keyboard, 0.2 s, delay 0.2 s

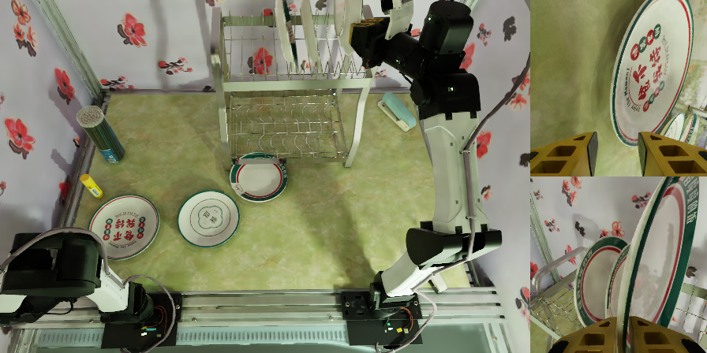R 182 437 596, -57 14 81, 82 5 57, 6. L -438 890 263, 25 67 70, 22 -75 63, 29. Camera 951, 1 86 51, 100 -1 0

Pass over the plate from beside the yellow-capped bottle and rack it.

R> d2 f11 w8 k1 x6
